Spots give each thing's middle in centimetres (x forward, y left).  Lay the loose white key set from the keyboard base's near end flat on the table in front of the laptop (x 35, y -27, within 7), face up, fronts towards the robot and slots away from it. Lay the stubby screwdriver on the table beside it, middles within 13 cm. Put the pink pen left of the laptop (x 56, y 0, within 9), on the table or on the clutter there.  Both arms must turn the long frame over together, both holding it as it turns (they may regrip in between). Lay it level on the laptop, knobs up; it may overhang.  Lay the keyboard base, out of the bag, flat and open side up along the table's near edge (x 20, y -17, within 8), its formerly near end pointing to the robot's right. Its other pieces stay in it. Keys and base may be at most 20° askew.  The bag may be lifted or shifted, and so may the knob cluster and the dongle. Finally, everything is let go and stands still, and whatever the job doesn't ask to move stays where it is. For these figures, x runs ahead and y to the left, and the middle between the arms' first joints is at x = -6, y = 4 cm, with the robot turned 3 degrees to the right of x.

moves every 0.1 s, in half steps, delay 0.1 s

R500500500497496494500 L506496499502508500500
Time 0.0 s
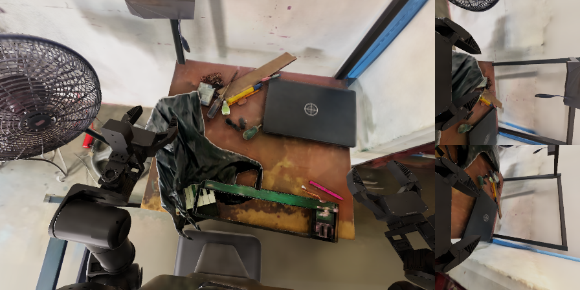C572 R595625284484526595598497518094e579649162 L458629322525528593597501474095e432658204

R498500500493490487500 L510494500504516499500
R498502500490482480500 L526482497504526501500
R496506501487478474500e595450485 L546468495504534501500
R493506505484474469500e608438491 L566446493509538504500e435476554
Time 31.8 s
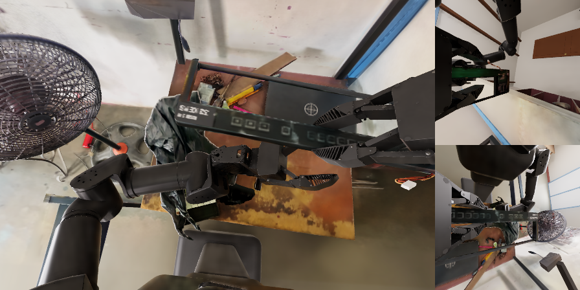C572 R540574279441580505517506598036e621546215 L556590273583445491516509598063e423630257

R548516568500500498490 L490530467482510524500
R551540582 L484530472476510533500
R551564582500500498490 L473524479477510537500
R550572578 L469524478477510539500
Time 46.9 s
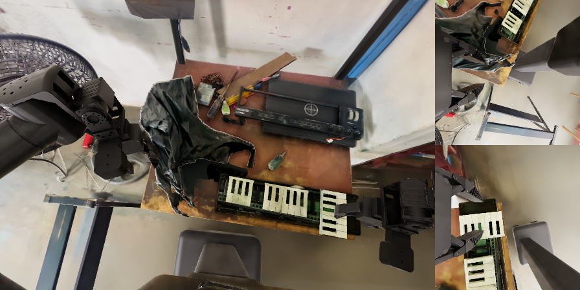C572 R599666244501599487404505527080e629554201 L447641278509594467404500473058e381585242

R469502486519484502508 Le500482502
R484500491515490501500 Le500480502
R493498497508496500500
R497498496
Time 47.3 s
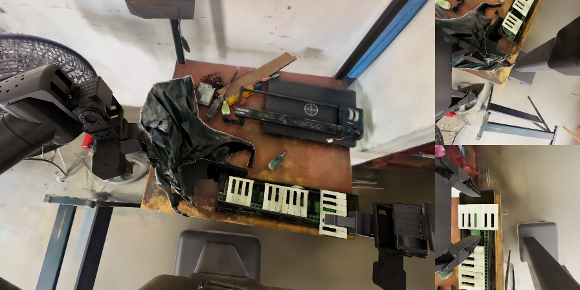C572 R593666241500600500401500517095e628551193 L446640278509594468404500473058e381582241

hold
hold
hold
hold
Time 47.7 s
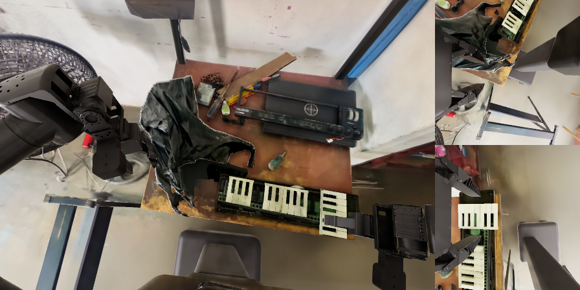C572 R593666241500600500401500517095e628551192 L446640278509594468404500473058e381582242

hold
hold
R500520500
R500538500
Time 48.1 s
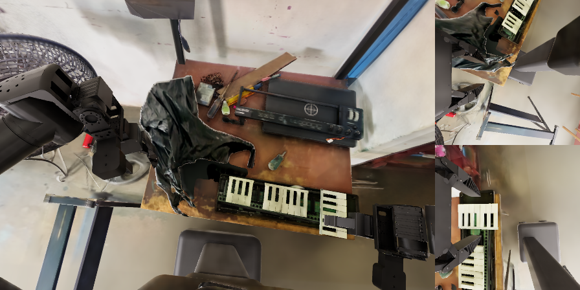C572 R593667242501600501401500517095e629553192 L446640278509594468404500473058e381582242

R497544496
R500542498
R500532498
R500524498
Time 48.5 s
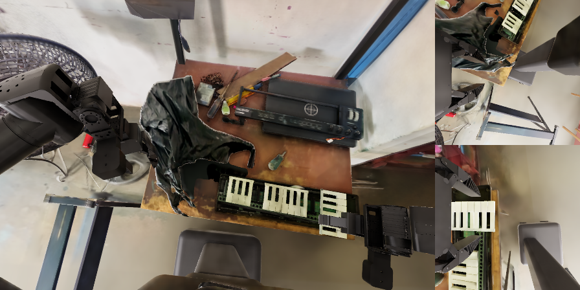C572 R593675241500600501401500517095e631559194 L446640278509594468404500473058e381582242

R500516500498502500460
R502510500498502500460
R502504502500500500460
R502502500500500500460
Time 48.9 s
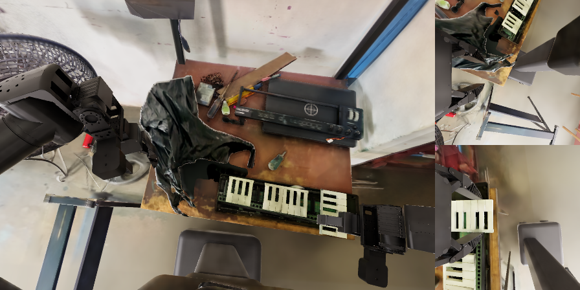C572 R593677241500600500402500518084e632561195 L446640278509594468404500473058e381582242

R500502498500500500460
R500502498500500500460
hold
R502484498
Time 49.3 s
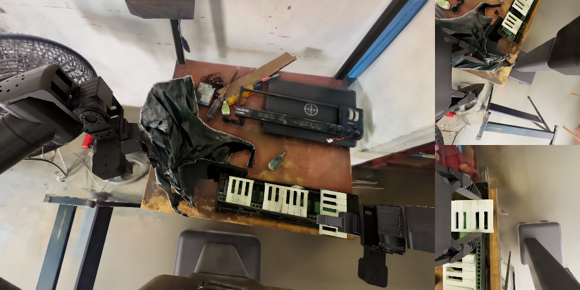C572 R593677241500600500402500518084e631560195 L446640278509594468404500473058e381582242

R502466498
R499444504497506505490
R497432507492510510490
R501436526488522511490
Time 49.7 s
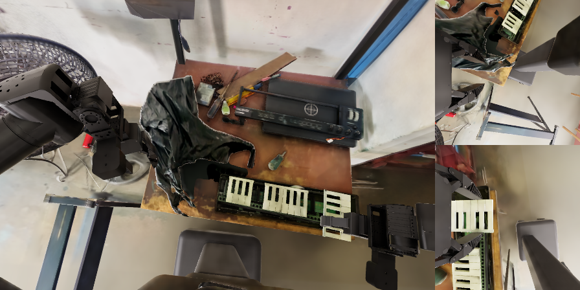C572 R592667240496600496403497522084e629554195 L446640278509594468404500473058e381582242

R499446537482534514490
R497464545483540509490
R496478552484542503490
R488492555487542498490
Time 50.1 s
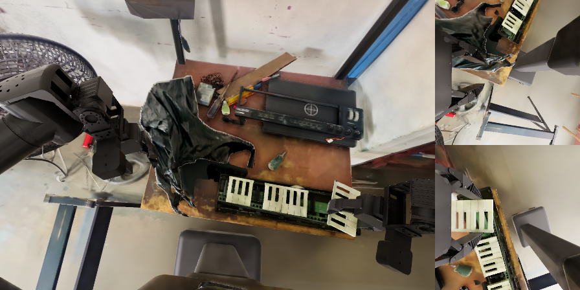C572 R591659247486598487411494546084e628551198 L446640278509594468404500473058e381582242

R487500558489544494490
R481504557492544491490
R479508561496542489490
R473510560498542488490
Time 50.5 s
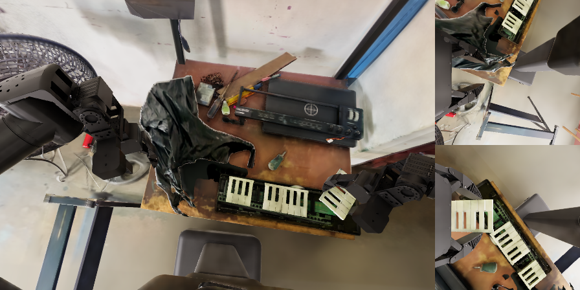C572 R587660261486598485435503576084e626551209 L446640278509594468404500473058e381582242

R471512561499542486490
R470514563501540485490e477498562
R468518565503540485490e471500569
R465522570506542487490
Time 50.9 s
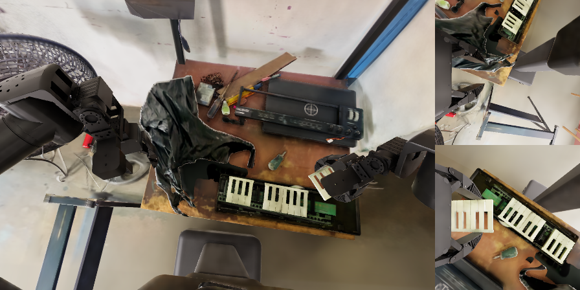C572 R583663275492599489464507593084e621550221 L446640278509594468404500473058e381582242

R463526572507540486490
R469536571510538488490
R470544567510538490490
R480548545507530495490
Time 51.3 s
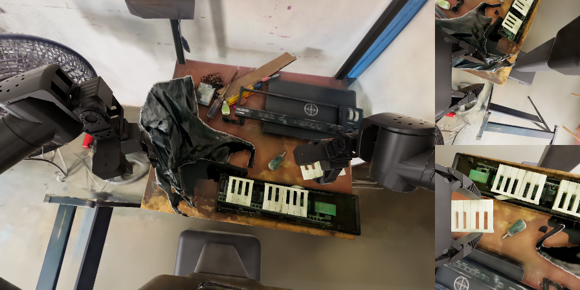C572 R577670289499600497495503600084e613552235 L446640278509594468404500473058e381582242

R485548527506520499490
R494540511502512500490
R495530505
R496522503
